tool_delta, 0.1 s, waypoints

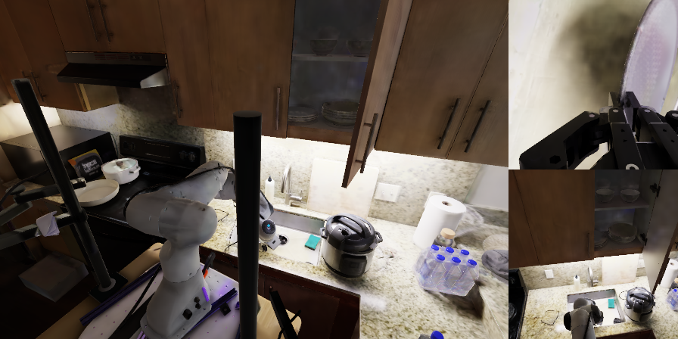R 56 1098 1080, -4 85 53, -3 -53 85, 10. Camera 1182, 0 48 88, 100 0 0

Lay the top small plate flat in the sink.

R503481500505500496490
